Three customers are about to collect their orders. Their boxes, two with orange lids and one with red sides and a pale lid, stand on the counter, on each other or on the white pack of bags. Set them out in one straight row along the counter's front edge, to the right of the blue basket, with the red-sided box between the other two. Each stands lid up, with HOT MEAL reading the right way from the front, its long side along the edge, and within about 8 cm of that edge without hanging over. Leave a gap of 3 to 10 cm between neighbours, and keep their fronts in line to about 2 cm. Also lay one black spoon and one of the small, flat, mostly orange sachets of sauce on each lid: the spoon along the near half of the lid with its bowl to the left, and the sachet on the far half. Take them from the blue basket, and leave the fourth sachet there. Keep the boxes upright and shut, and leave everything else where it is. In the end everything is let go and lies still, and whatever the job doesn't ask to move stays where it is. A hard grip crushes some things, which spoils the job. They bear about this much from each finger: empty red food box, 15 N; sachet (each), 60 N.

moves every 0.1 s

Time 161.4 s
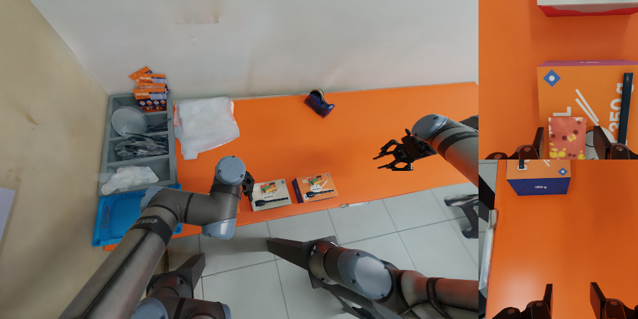C567 R667659321467594494483500598041 L495676286491600498517500402052

L500478501
L500475501
L500474501
L500478501
L500484501
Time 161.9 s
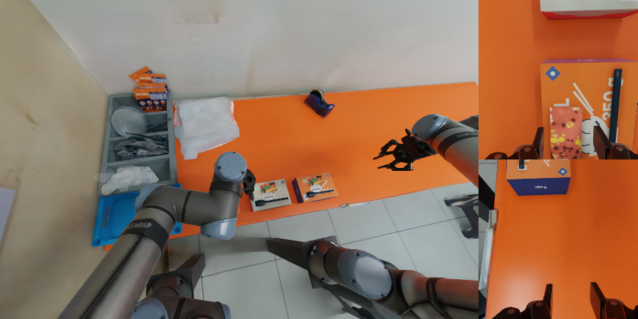C567 R667659321467594494483500598041 L495669286491600498517500402052

L500490501
L500494501
L500496501
L500497501
hold
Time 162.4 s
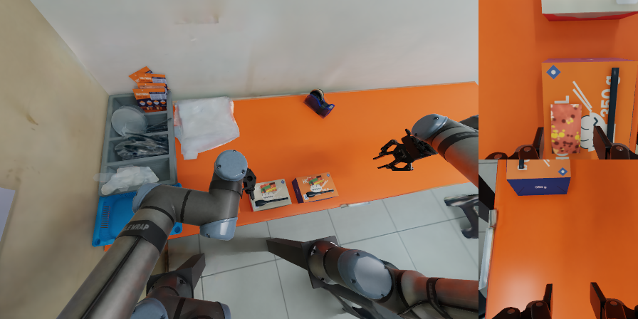C567 R667659321467594494483500598041 L495667286491600499517500402052

hold
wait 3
L494498502
L479489507499500498500
L458477514499500497500
L435464518499500495500
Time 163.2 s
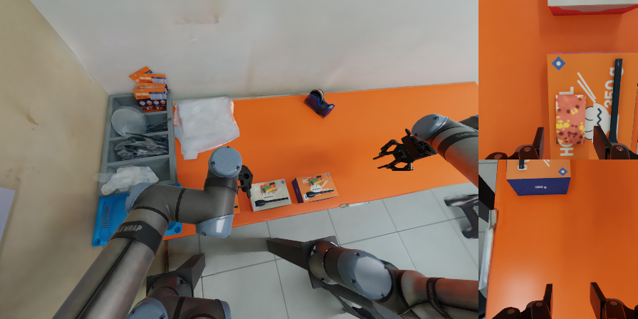C567 R667659321467594494483500598041 L491665288492600498517500402052

L415452518500500494500
L403446514501500494500
L401444506501500494500
L409449500502500495500
L429459496502500496500
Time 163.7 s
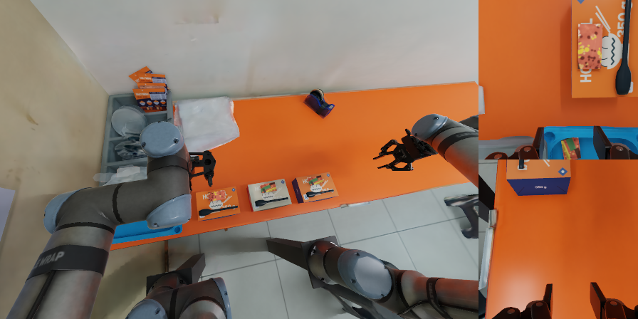C567 R667659321467594494483500598041 L464650292498600499517499402052

L453473495
L472484496
L486491497
L493496499
L497498499
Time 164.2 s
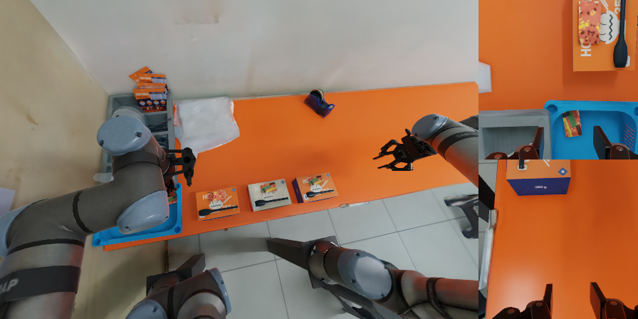C567 R667659321467594494483500598041 L455645291500600500517500402052

hold
hold
hold
hold
hold
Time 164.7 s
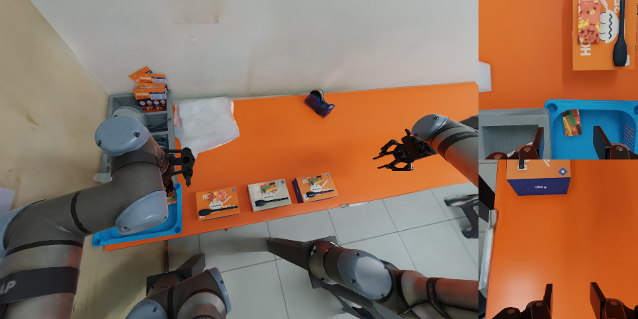C567 R667659321467594494483500598041 L455644291500600500517500402052

hold
hold
hold
hold
hold
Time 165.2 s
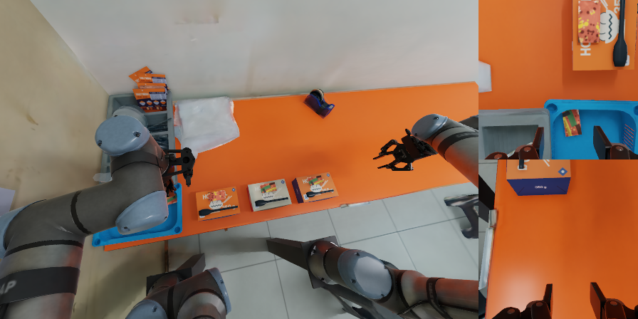C567 R667659321467594494483500598041 L455644291500600500517500402052

hold
hold
hold
hold
hold
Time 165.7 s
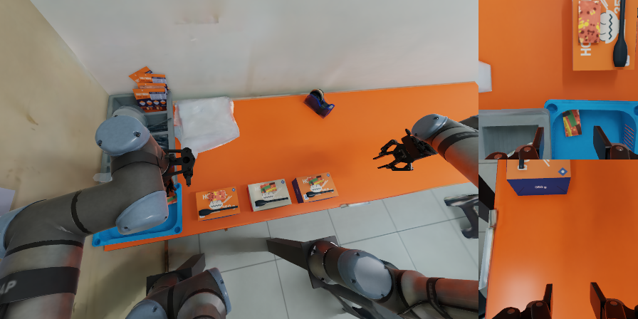C567 R667659321467594494483500598041 L455644291500600500517500402052

done
